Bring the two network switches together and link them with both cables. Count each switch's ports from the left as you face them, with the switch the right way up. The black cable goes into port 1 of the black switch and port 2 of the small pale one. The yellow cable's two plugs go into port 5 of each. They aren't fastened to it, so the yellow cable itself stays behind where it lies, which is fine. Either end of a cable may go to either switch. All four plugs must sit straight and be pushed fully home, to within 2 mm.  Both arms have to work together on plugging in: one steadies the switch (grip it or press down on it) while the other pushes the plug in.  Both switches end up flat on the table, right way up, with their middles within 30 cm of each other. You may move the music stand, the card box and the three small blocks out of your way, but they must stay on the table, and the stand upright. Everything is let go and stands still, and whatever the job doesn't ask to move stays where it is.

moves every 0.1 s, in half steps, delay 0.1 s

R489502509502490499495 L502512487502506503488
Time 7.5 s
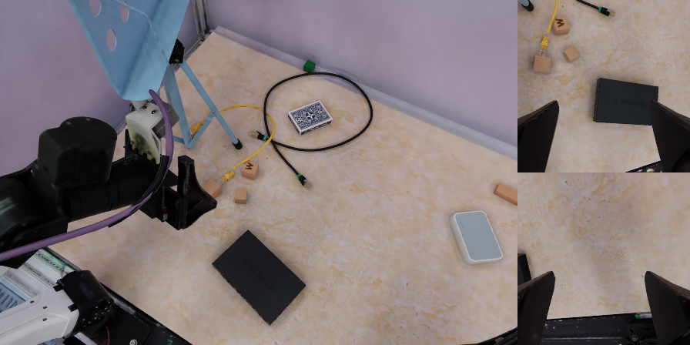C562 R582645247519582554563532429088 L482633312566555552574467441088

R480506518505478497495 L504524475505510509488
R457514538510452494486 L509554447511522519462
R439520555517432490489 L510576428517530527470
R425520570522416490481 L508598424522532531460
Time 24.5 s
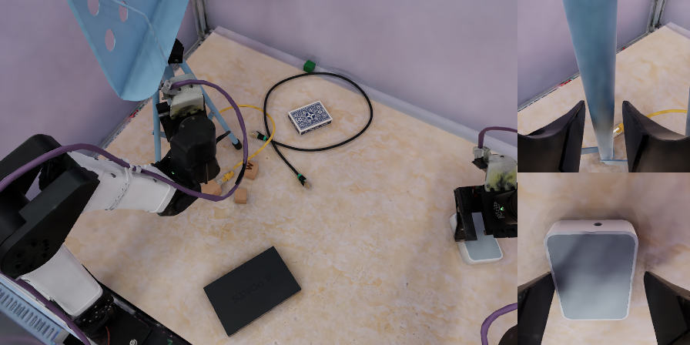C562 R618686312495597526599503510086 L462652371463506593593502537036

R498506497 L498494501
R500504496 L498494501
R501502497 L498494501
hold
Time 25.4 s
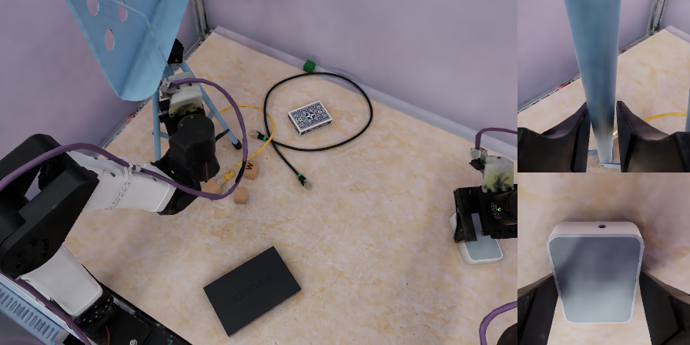C562 R617687312495597525600503510070 L462651371463505593593500537018

R502500499500498500460 L503502496498500501483
R502500499500498500460 L503502496498500501483
R502500499500498500460 L503502496498500501483
L503502496
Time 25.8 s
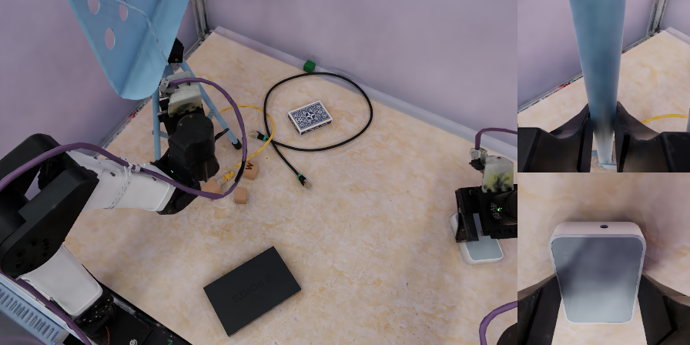C562 R617687312495597525599503510070 L462651371463505593593500537018

L503502496
L503502496
L501502497
R498488492 L499494498
R495474487 L499484498501500497490
R491464480 L499476498502500495490
R488452475 L499468498503500494490
R471450477502494499490 L499458498505500493490
R459446484503490498490 L500450500507500492490
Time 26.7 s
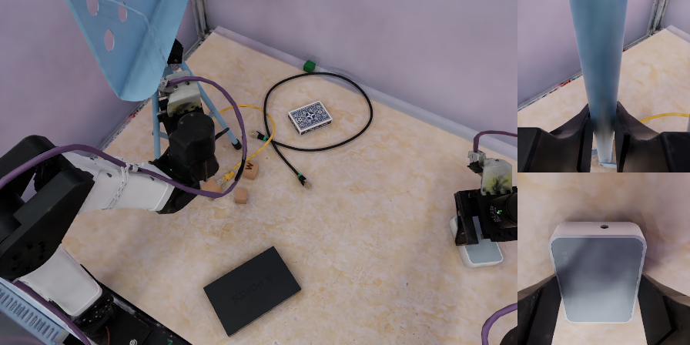C562 R616687309494597523599504511070 L461651371462507592593500538018

R429444492505472497490 L495450498507504492490
R405444503508454498490 L488450500509506492490
R392444508512436498490 L472452495511516491490
R390444512513428499490 L454454492516524491490
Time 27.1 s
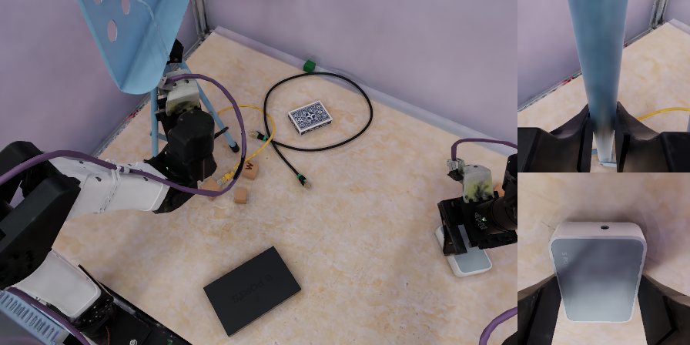C562 R604686305490598516596505529070 L461651370465510593594503535018

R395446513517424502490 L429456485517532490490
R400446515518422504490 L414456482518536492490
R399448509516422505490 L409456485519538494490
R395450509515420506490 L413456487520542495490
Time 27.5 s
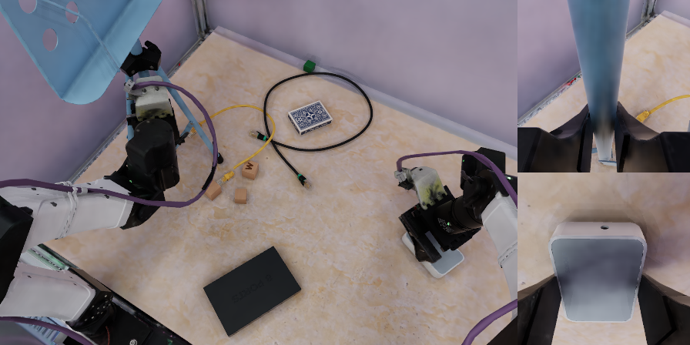C562 R589685305484598512578505562070 L449651366481512597598501519018

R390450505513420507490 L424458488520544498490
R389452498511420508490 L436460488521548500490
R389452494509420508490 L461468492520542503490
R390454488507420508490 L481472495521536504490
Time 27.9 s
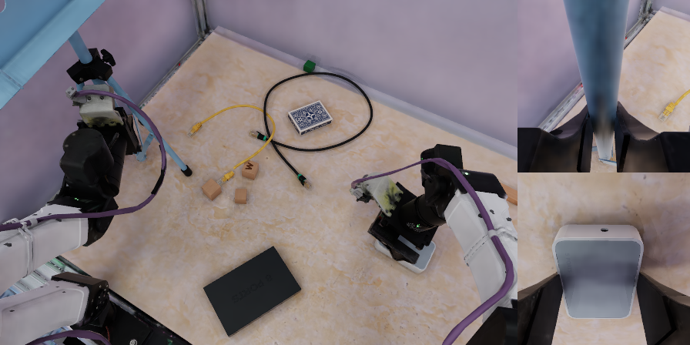C562 R573684307479598507548503588070 L434651363496512599600496505018

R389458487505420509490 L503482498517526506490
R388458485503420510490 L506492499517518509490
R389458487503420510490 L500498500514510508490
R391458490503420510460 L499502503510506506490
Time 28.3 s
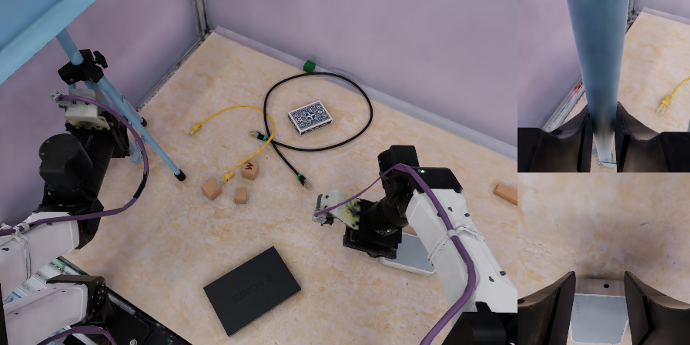C562 R558683305477597498509504599030 L435651362506509599600498494018

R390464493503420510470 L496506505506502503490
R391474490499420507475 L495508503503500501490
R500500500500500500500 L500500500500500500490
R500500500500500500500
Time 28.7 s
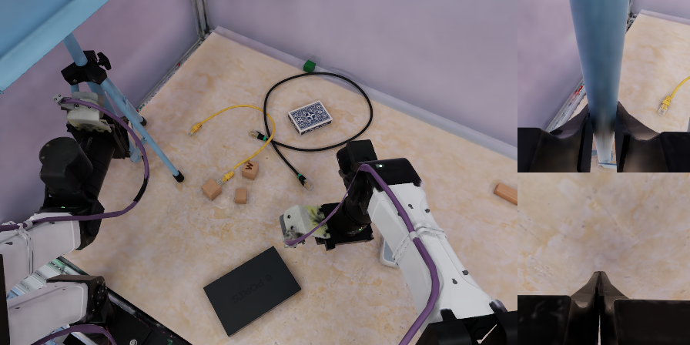C562 R542680306478597493472501596000 L435651362507507599600499493018

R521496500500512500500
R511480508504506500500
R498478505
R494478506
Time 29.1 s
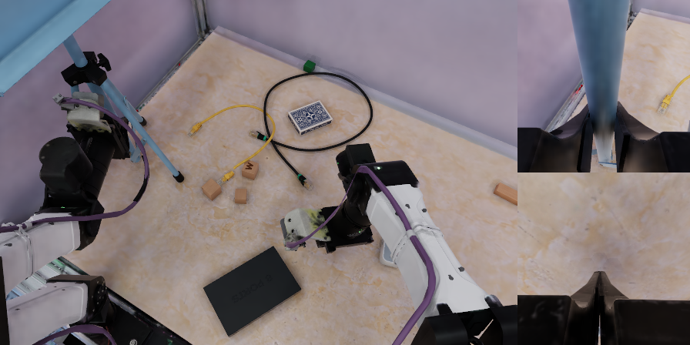C562 R547683306479597493478503597000 L435651362507508599600500493018

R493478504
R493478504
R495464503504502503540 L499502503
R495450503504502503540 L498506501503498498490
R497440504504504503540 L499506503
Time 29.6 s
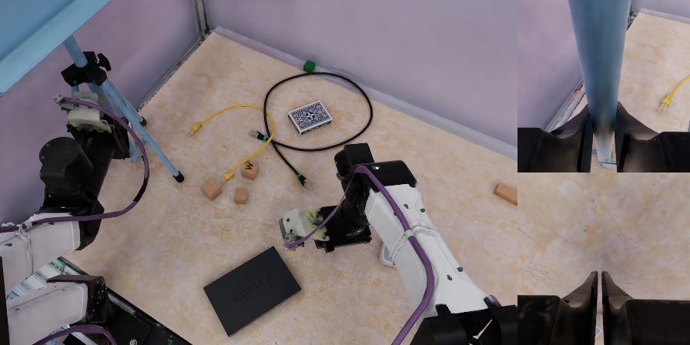C562 R546682307479598493477502597036 L435651362507508599600500493018

R499434498501504502513 L498506501
R501434493499504503509 L498506501
R500434488 L500506500
R523450485497510499506 L500506500
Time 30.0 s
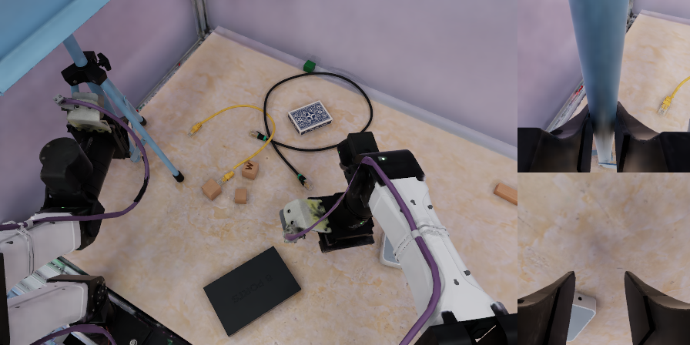C562 R546674308478598496478499597049 L435651362507507599600500493018

R545464482496518497506 L500506500
R595476477497534495517 L500506500
R640478476498550492513 L500506500
R676482474498562488521 L500506500
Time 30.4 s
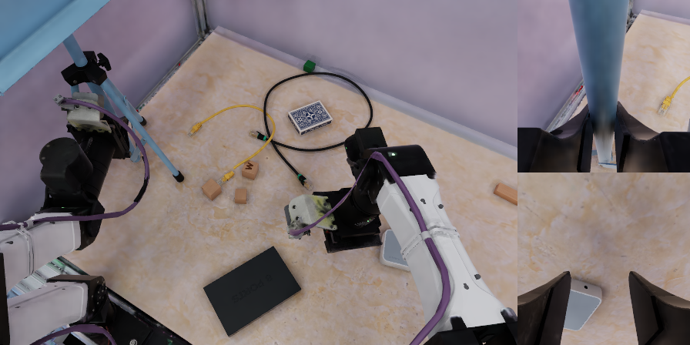C562 R553672306479598495487502599066 L435651362507507599600500493018

R685486483501566486513 L500506500
R659492484502558487518 L500506500
R630498482500550488510 L500506500
R582502486502534492507 L498506501
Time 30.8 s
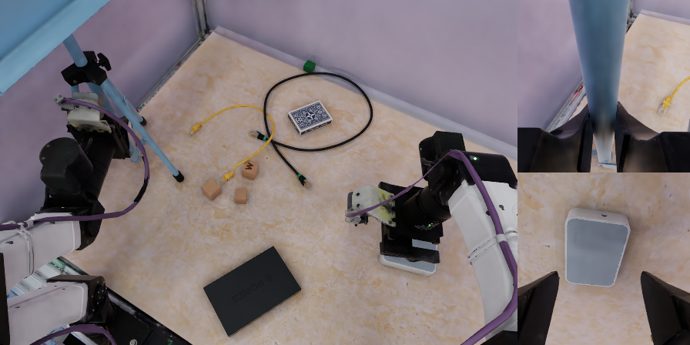C562 R580672304485599500518503598086 L435651362507507599600500493018

R548508491503522494500 L500506500
R519506494503512496500 L500506500
R508498498503506498500 L500506500
R507490501504506500500 L500506500
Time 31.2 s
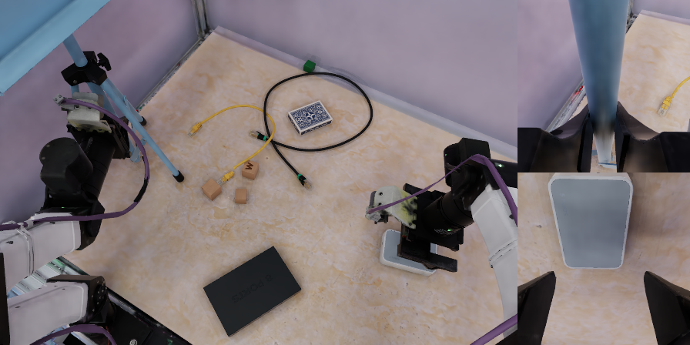C562 R586674303487599501525503597086 L435651362507507599600500493018

R506488499 L500506500
R505488497 L500506500
R504488495 L500506500
R503488496 L500506500
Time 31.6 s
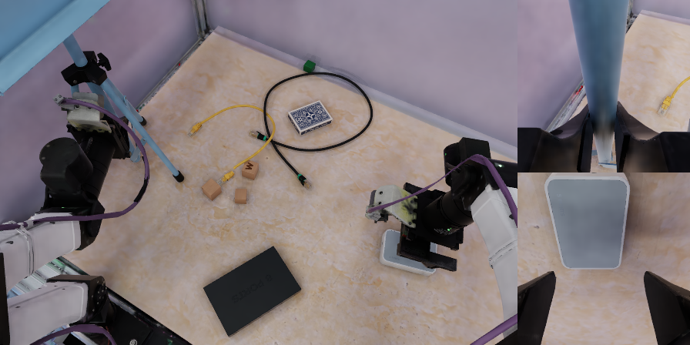C562 R586674303487599501526502597086 L435651362507507599600500493018

R501490497 L500506500
R500494500 L498506501
L498506501
R501506497 L500506500
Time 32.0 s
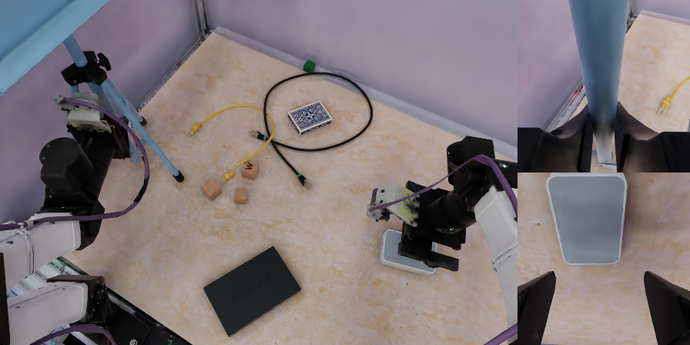C562 R586672303487599503527500596086 L435651362507507599600500493018

R501506497 L500506500
R501506497 L500506500
L500506500
L500506500
